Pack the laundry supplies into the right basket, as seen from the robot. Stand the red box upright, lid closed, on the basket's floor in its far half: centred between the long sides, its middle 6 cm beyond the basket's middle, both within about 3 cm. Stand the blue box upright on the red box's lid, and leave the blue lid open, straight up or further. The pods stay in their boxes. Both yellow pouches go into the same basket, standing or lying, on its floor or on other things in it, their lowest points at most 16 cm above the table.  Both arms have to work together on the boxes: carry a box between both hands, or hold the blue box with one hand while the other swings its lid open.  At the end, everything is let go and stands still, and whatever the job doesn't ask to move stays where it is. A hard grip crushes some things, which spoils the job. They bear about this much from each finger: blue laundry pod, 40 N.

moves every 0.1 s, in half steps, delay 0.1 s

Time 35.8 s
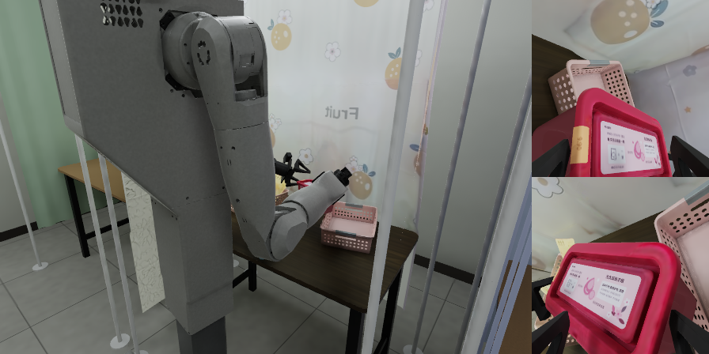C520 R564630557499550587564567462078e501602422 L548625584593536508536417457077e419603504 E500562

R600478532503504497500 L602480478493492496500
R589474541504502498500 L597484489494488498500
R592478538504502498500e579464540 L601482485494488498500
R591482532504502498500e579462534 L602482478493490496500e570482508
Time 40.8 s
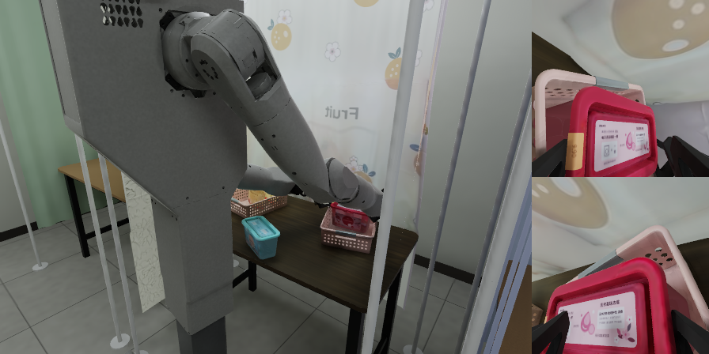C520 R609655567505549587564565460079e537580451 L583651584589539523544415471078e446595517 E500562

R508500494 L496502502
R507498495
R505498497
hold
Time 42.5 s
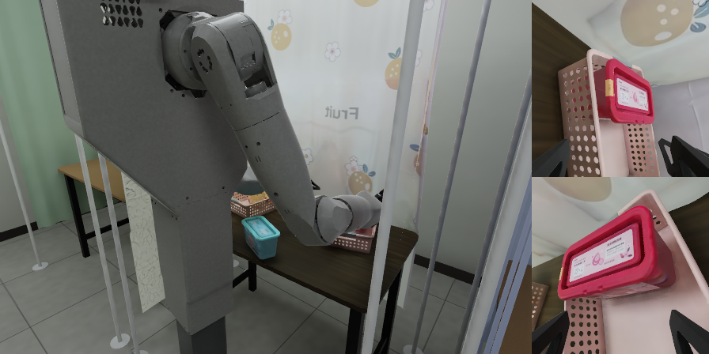C520 R599647547506548587565564460079e525595420 L554642578592535520540414467078e415603509 E500562

R430512455502494507500 L417512470502504501500e425500467
R408510447503492508500 L400508463503506497500
R386500443508490509500 L388492452504508493500
R381512436506490511500 L373512451504506498500
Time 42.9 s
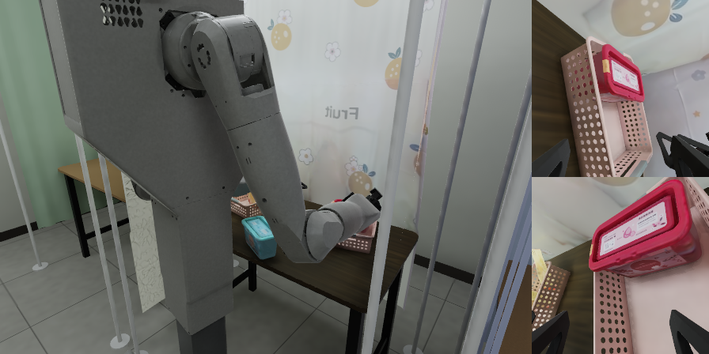C520 R585644539501544590565568465079e517598408 L539640572594530517534413464078e399602503 E500562

R381512436506490511500 L371514454504506501500
R385508437505490510500 L376508450504506498500
R388502440506490511500 L380502451505508497500e395464459
R388500440508492509500e431496427 L379504453505506497500
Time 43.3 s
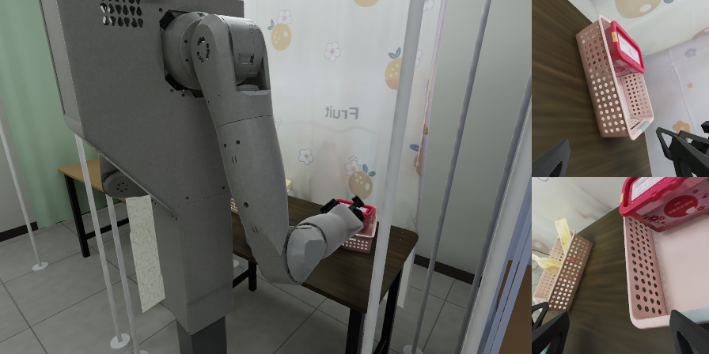C520 R562645528492540591563573473079e505600392 L515641563595528514531414460078e376598496 E500562

R388502440508492509500e430492428 L377506449503506497500
R383504440506490511500 L377504446503508497500
R383504440505490510500 L376506450504508498500
R385502440506490508500 L376504453505506497500
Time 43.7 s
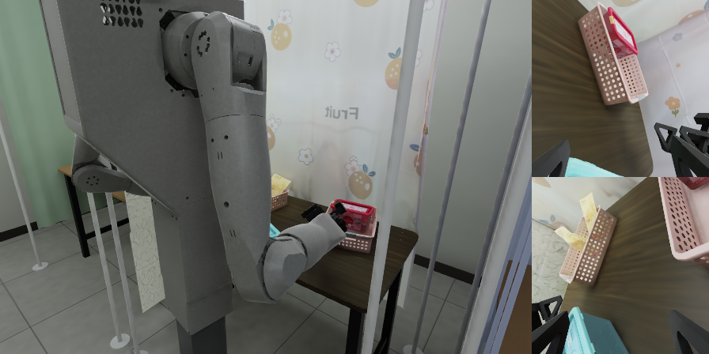C520 R542644517485534593559578481079e493598379 L493641554597524510526414456078e357589490 E500562

R385502440508490509500 L379504450504508498500
R384504438508490509500 L424506465
R387502438506492508500 L471506488e485486484
R384500438505490510500e441468440 L503494505e506504490
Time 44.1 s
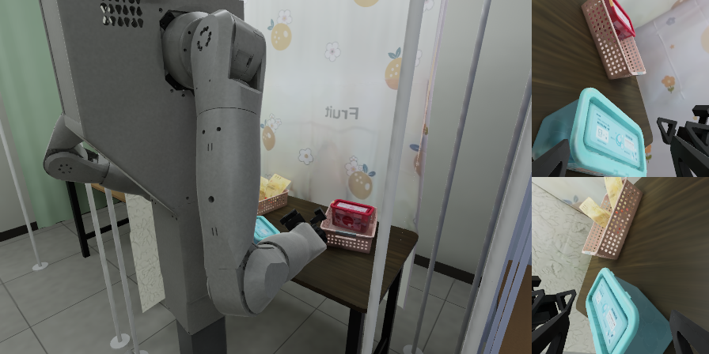C520 R521643507477527594556582490079e484594366 L473643546597523506524415453078e343579486 E500562

R384500438506490511500e442466444 L509490505
R427502462505496507500 L506494500
R471502485
hold
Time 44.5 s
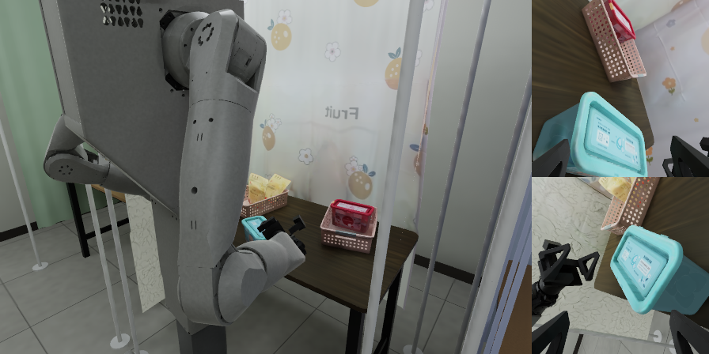C520 R502644497471523593552585495079e475589357 L474642547597523507523415452078e344579485 E500562

R507494504
R502494501
R497496500
hold
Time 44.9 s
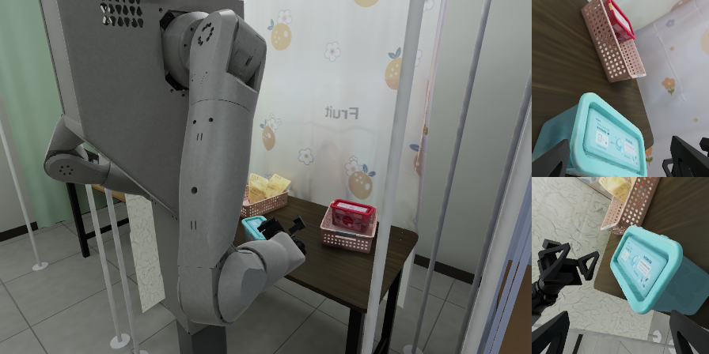C520 R503644498472523593553585495079e475589357 L474642547597523507523415452078e344580485 E500562

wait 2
R493520520 L521520500
R486540541 L543542500
R484548552 L555550501
R484540558 L554544502
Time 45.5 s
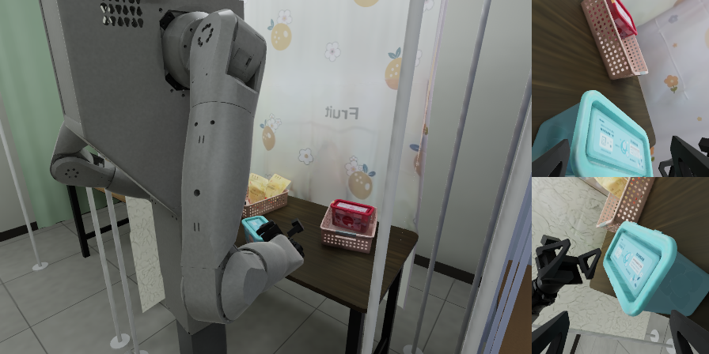C520 R501650501471524593553585495079e475591361 L479647546597523506523415452078e348583486 E500562

R489526549 L540528497
R491514540 L526518491
R489504530 L516508485
R488500529 L510506479
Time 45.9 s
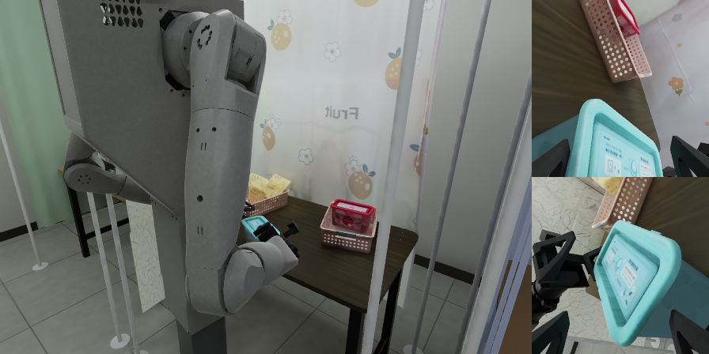C520 R499654509471523593553585496079e475595369 L487652545597522507522415452078e356588486 E500562

R489500525 L508504478
R486500525 L509502471
R487494521 L509500471
R488492516 L511498470
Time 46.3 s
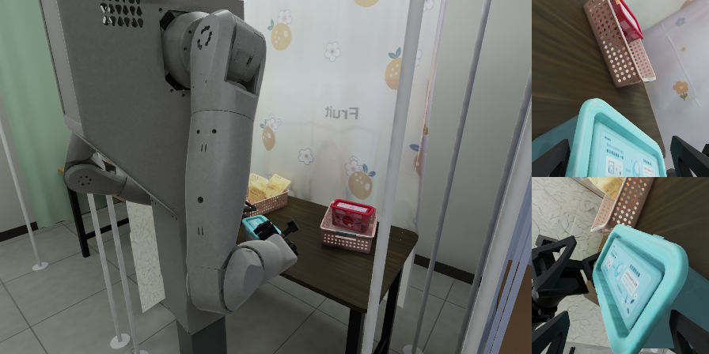C520 R499655512473523594554584495078e474596371 L488652546597522511525417451078e357588485 E500562

R506466521500500503500 L527472476496502499500e508502478
R525442530500502503500 L544446483494500498500e515506473
R539422537503504503500 L556426488494498495500
R541410541509504502500 L555420495495498493500
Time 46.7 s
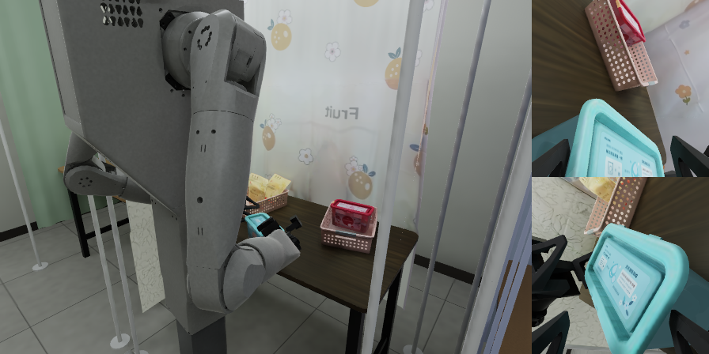C520 R504652514475528593554583490078e475596372 L492648547596525513528417452078e358589483 E500562

R537406543509504502500 L554424496497498495500
R534408543509504505500e491508532 L555424498497498495500
R535408542509504505500e491510535 L555424498497498495500
R534410543509504505500 L555422498497498495500
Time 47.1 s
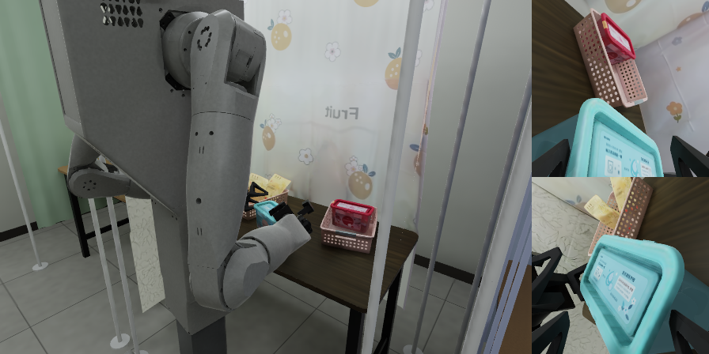C520 R515639519480528594554583487078e475598375 L500635550595525518531417453078e363591480 E500562

R537414543510504504500 L560428502497498495500
R543420545509504502500 L565434501495498493500
R549432548507504504500 L571446504495496493500
R557442550507504504500 L577452506498494493500
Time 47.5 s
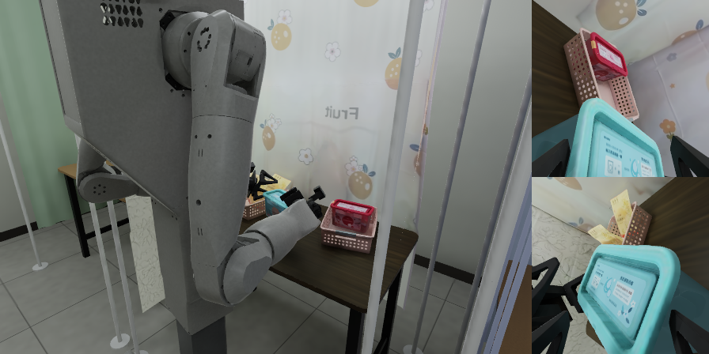C520 R526628524485528595554583484078e477600382 L510624554594525524533417456078e371595480 E500562

R565454554507506504500e543512551 L584462507498494493500
R569466555507508504500e550510552 L589472511498494493500e592526492
R573474556509506502500 L593482512497494495500e597524495
R576478556507506504500 L597488511495492496500
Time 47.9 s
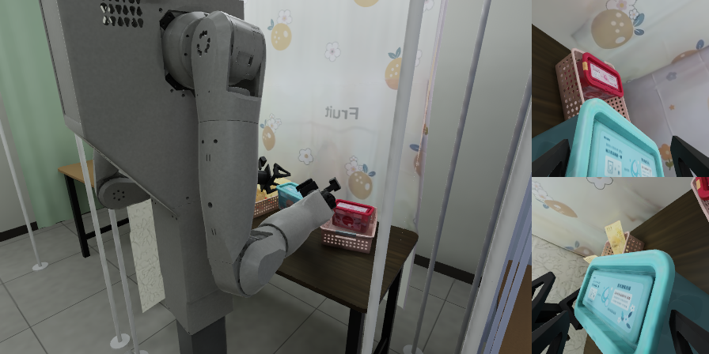C520 R543623532492527596552583481078e485602391 L523620560592524531536417458078e385600480 E500562

R581478560507508504500 L600486513497492495500
R578476563507508504500 L599484517498492493500
R575476563507508504500e554498566 L598486519498492493500
R575478563506508502500e557494563 L597486516498492496500
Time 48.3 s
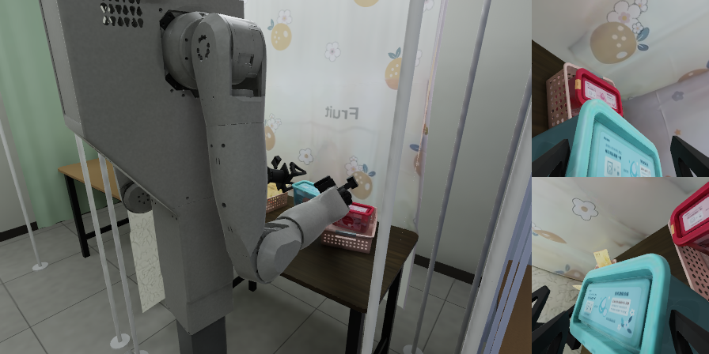C520 R561623541500526596550583477078e494603403 L540620566589524540540416462078e403603481 E500562

R576478562507506501500 L599486515498492496500e579502537
R576480562506508502500 L599484515498492496500e575500545
R574478562506508502500 L598484519500494494500
R567478566507506504500 L594486524500492494500
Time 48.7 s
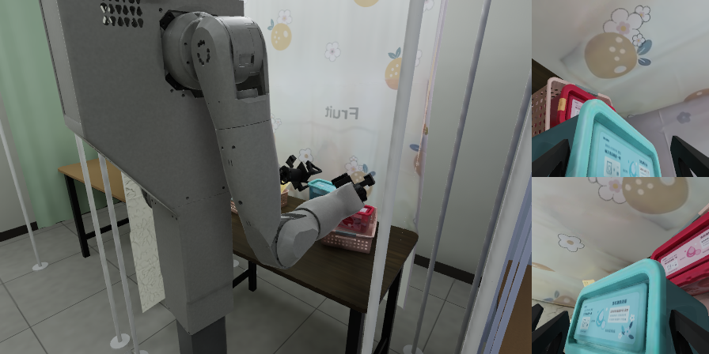C520 R580623549509527596549583473078e505601414 L556620572585524547543416466078e419603487 E500562

R568480562506506502500 L592488517498492496500
R568480559507506501500 L590488510498494496500e570486545
R559482557507504501500 L583490509498494496500e557486553
R549486556506502502500 L577492512500496497500
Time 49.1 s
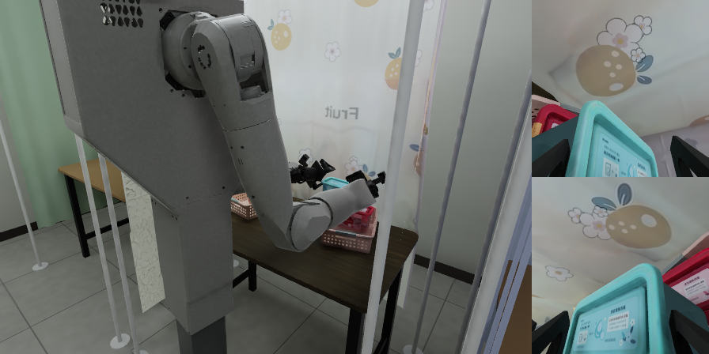C520 R598624557517526595546583469078e514598427 L572620578581523554545416470078e434601493 E500562

R541486557506502502500 L572496518501494498500
R545488555504504501500 L573496511500494497500
R521486540 L552490498e536484529
R495480527506496502500 L529486488e509494524
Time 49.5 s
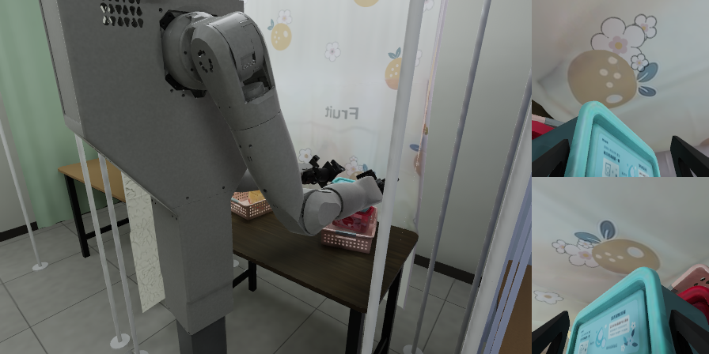C520 R610625563522526594545583467078e521593436 L583622583577524560547416473078e444599500 E500562

R477482523506494502500 L513486488503506497500
R472492520505494504500 L508494491
R473494519505494504500 L509494487
R474494517505494504500 L510494485
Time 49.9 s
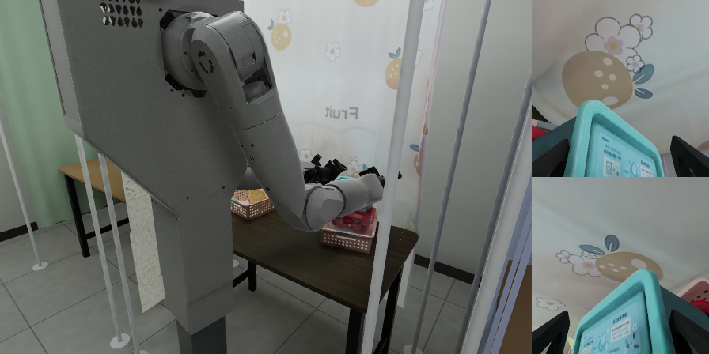C520 R612622564522525594545583468078e523592438 L584621583577523560547416473078e445598502 E500562

R476494516503494503500 L510494485
R478494516503494503500 L510492485
R480494514503496503500 L510494485
R480494514 L510494485
R481494513 L510492485
R481494513 L510492485
R481494513504496501500 L512492484
R481494513503496503500 L512492484
R481494513 L512492484
R481496513 L512492484
R481494513 L510492485
R481494513 L510492485
R480506517503494503500 L509504489
R479516524503494503500 L507514495
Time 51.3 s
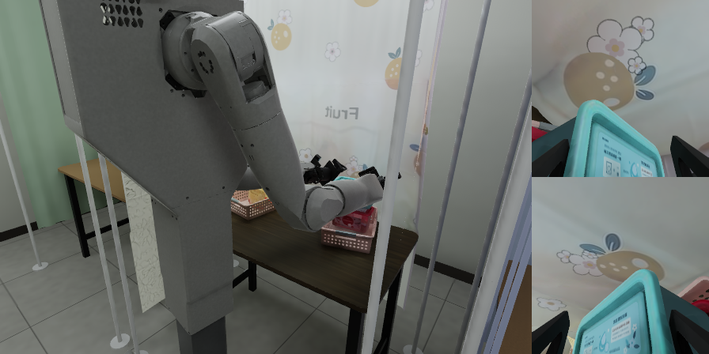C520 R612623565522524595545584468078e523592438 L584622584577523560547416473078e445598503 E500562

R477520523502494501500 L508520497
R476520521502494501500 L510514495e496496526
R486506517503494500500 L508502497e492498530
R492508509 L505502497
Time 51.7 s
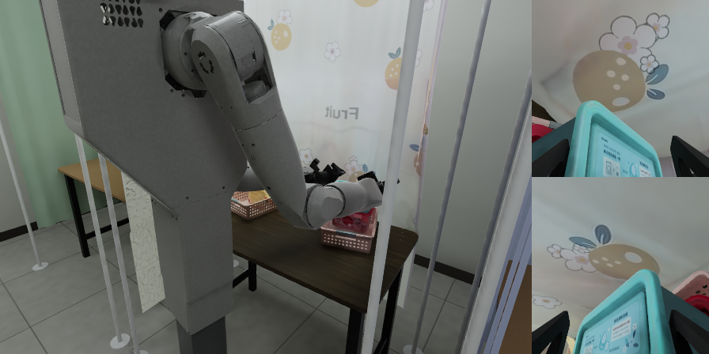C520 R611627566521524595545584469078e524591440 L583626585577523560546415473078e444598505 E500562

R497508503 L498502499
R510506495 L494504498
R516508488 L489506501e481502518
R520510483 L485504505e479502521
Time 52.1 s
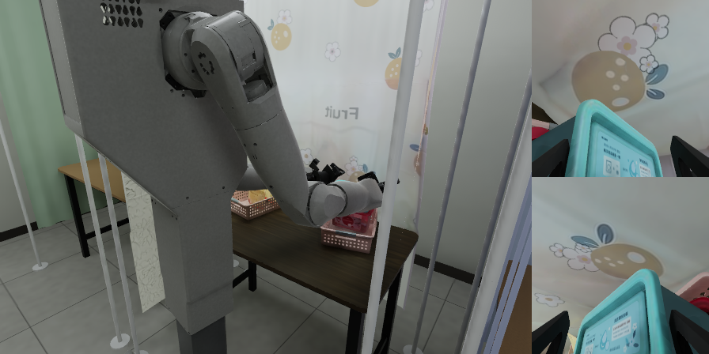C520 R611628567519522596545585472078e525590441 L582627585578522558545415472078e442598508 E500562

R520508486 L486504509
R518508489 L488504511
R517508486 L489502512
R517508486 L489502512
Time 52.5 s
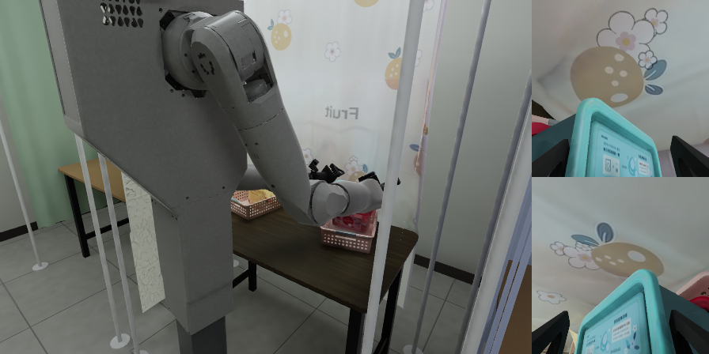C520 R611628567517521596545585473078e526590441 L582627584579521557544415471078e440599510 E500562

R517508486 L489502512
R516508488 L489502512
R515506489 L491502511
R512502492 L493502508
R510498495 L495502506
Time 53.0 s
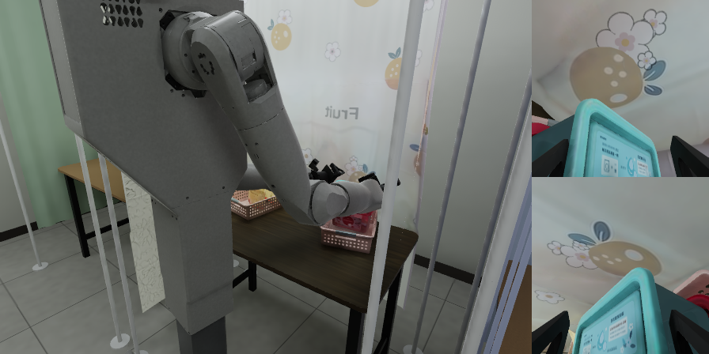C520 R611629566517522596545585472078e526590441 L582626584579521557544415471078e440599510 E500562

R508498494 L496502505
R505498497 L497502503
R504498498
hold
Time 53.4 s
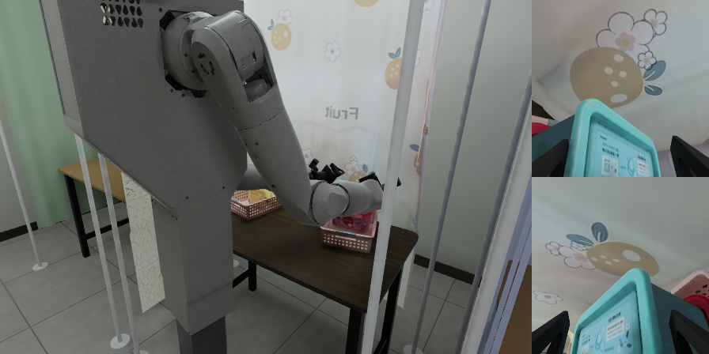C520 R612629566517523596545585472078e527590441 L582626585579522557544415471078e440599510 E500562

hold
R496498486 L489494509
R492502472 L481488515
R483500453 L465474507
R467512437 L456466493
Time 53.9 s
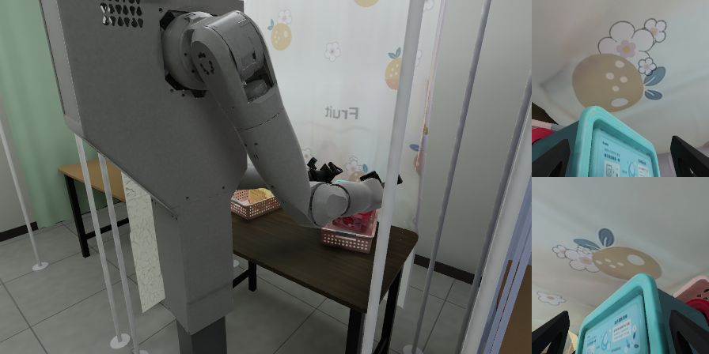C520 R612626564518522596546584472078e525591438 L579625587579522558544415471078e438599510 E500562

R454514431 L450460467500500500493
R453504432 L446460450499500502493
R455484445502502507500 L444454430500500500486
R460472455503504508500 L445450417500502500489
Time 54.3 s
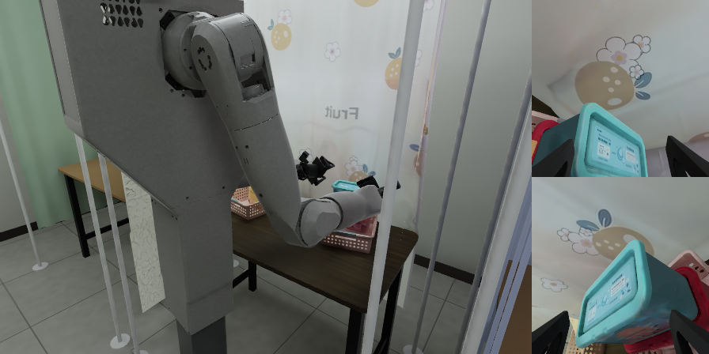C520 R605627551518523596545585471078e518597426 L569616581578522559545415473068e427602506 E500562

R457482476508508515500 L468470443498502499495
R454496492512510523500 L488490477
R447512515513512530500
R438522528515514534500 L503494503
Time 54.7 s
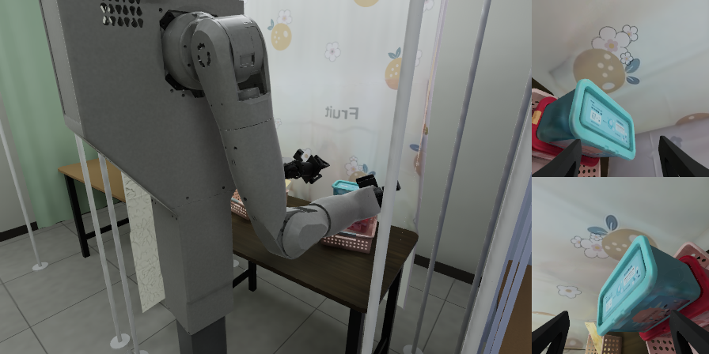C520 R602623545524520595533590473078e508600422 L563612571578523558545415473059e419603501 E500562

R442518539517516536500e420506549 L503494503
R443514544518516534500 L503496503
R448512550516518533500 L502496501
R451514553516518533500
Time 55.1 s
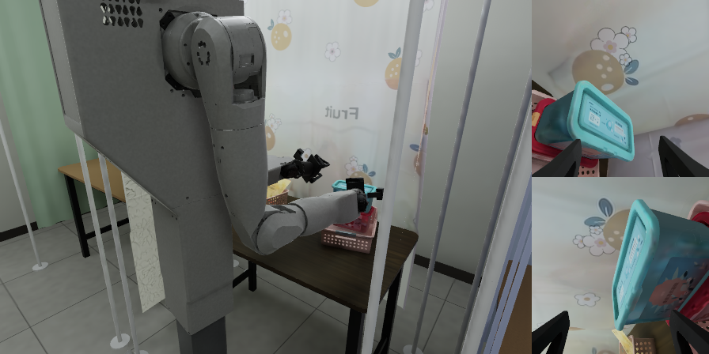C520 R592627552530516594508598481078e494601430 L563611572578522558544415473059e419603501 E500562

R463510537511510520500e472496520
R477506517503502508500e495500496
R501506493
R516506482
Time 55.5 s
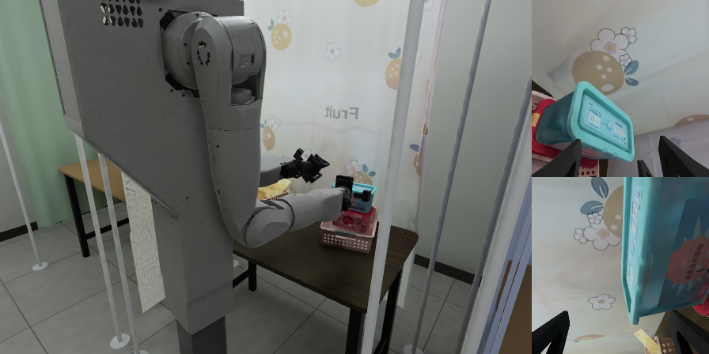C520 R584628560533513594495599488078e488601436 L563611572578522558544415473059e419603501 E500562

R502502494
hold
R497500500
hold
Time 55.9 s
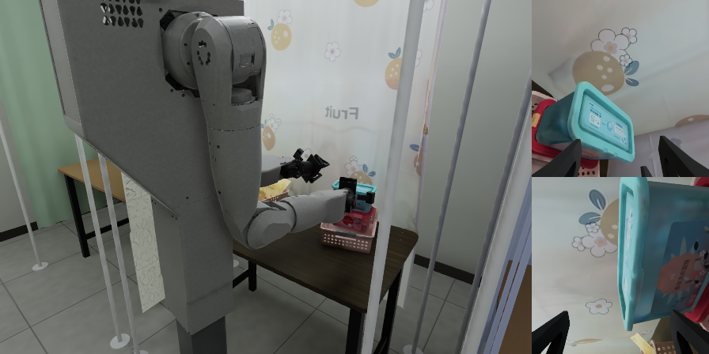C520 R587629558534514593495599487078e489601435 L563611572578522558544415473059e419603501 E500562

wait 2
R507496517
R516494533500496500500
R520494541e552490514
R526480544e557490510
R527482527
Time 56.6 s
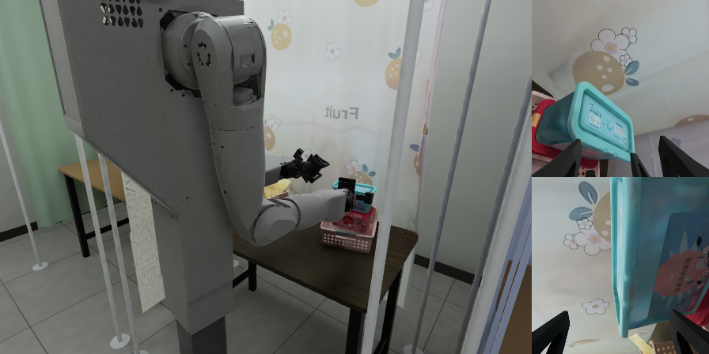C520 R586630564531515594494599486078e493600438 L563611572578522558544415473059e419603501 E500562

R532492509
R516486506
R506480502e520500486
R502474501e521500479
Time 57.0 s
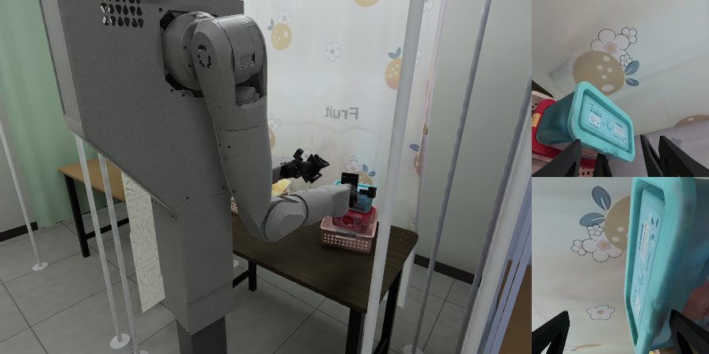C520 R590627567532514594495599487078e499599439 L563611572578522558544415473059e419603501 E500562

R507470495
R517468493
R511462499
R515452519
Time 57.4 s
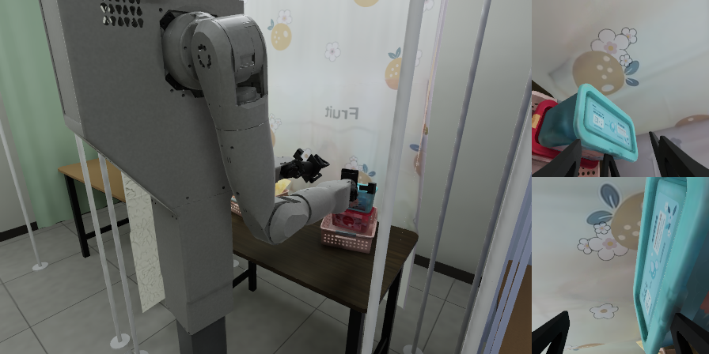C520 R590622567532516594495599485078e501599437 L563611572578522558544415473059e419603501 E500562

R523446531e535488515
R530438542e547482522
R533424547
R543430551
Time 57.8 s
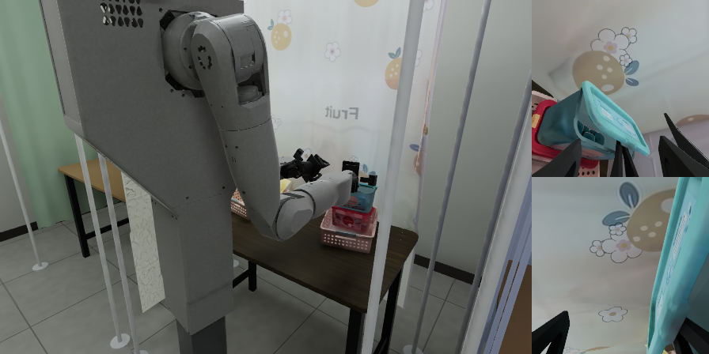C520 R592615573531516594494599485078e505597440 L563611572578522558544415473059e419603501 E500562

R543440557
R543458564
R539466568e555458556
R537480567e557454553
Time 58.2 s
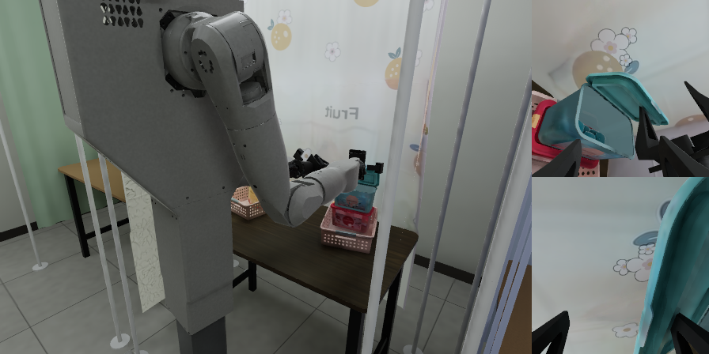C520 R601606583532515593495599486078e513592449 L563611572578522558544415473059e419603501 E500562

R538488563
R513488501
R477482448
R452488412501500498500
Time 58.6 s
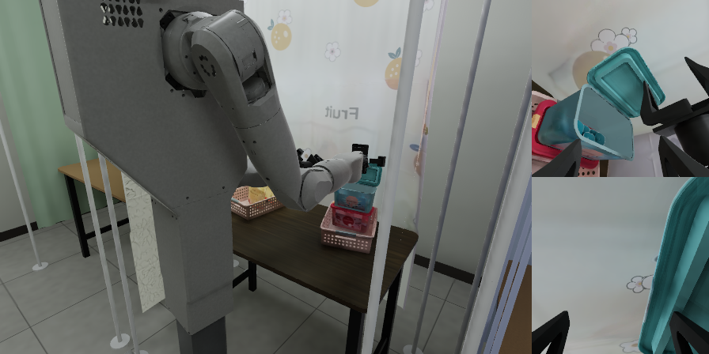C520 R604600591532513594496599487078e518588454 L563611572578522558544415473059e419603501 E500562

R451526396494502500500
R460522388493506496500
R467506389492510491500e453540393
R470498386493512486500e452532394
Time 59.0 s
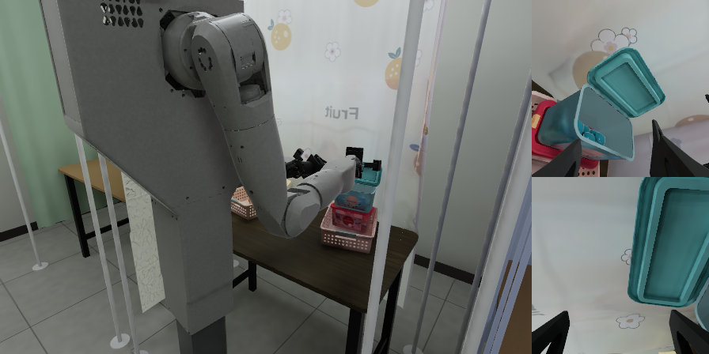C520 R594602571535515593497599485078e508598436 L563611572578522558544415473059e419603501 E500562

R471502381490514484500
R468504382489516485500
R466512377491516486500
R466512377491514486500
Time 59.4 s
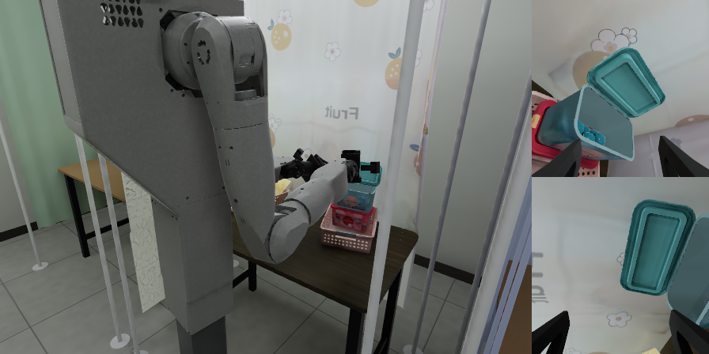C520 R588600550546515588506598479078e498603417 L563611572578522558544415473059e419603501 E500562

R469510377489514485500
R469506380489514485500
R469506380489514485500e429490411
R467506383488514487500e424484414
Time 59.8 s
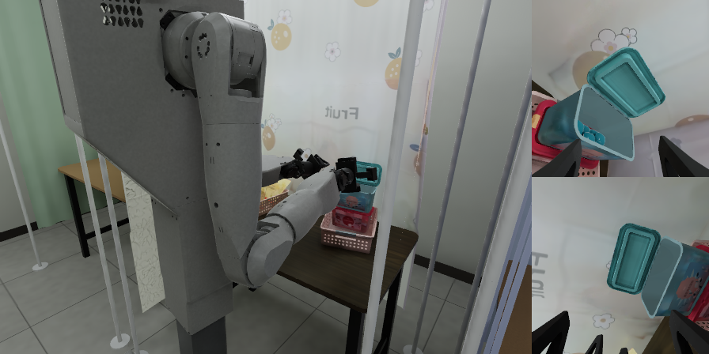C520 R583600527556515581515595472078e486603397 L563611572578522558544415473059e419603501 E500562

R465506385489516488500
R473504428494508492500
R474506424494508492500
R481500406492512488500
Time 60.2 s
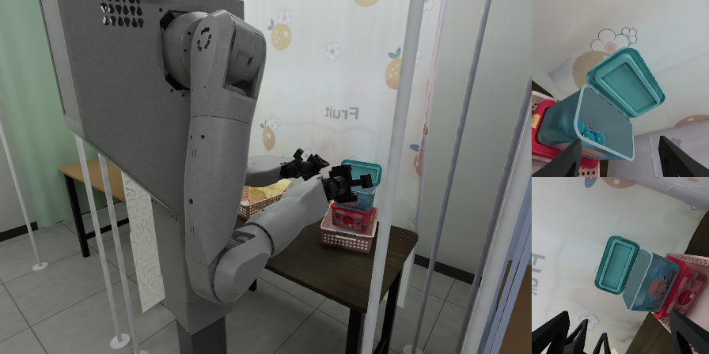C520 R576602508564516575518592465078e473599382 L563611572578522558544415473059e419603501 E500562

R485492429495510488500
R485512468
R497508497
R505494504
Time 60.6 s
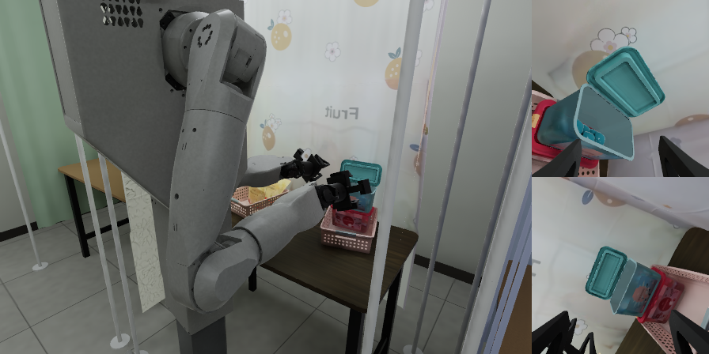C520 R574602496569515571521589461078e468596373 L564611572578522558544415473059e419603501 E500562

R503494503
R503496503
R503496503
R503496503
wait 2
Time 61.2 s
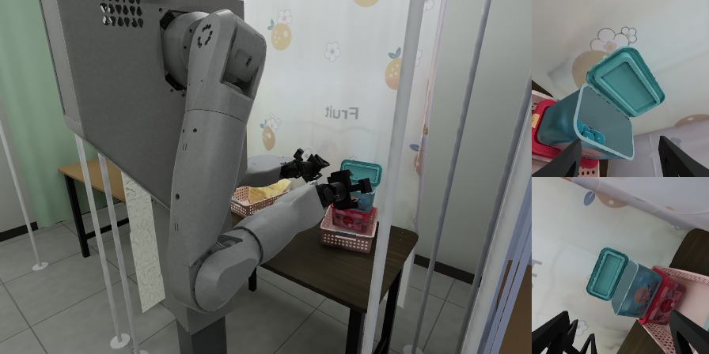C520 R574602497569514571522589461078e468596374 L564611572578522558544415473059e419603501 E500562

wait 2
L500496503503500500500e502498501
L499490507508500499500e500498503
L498482514514502499500e498498506
L496472523520504499500e496498510
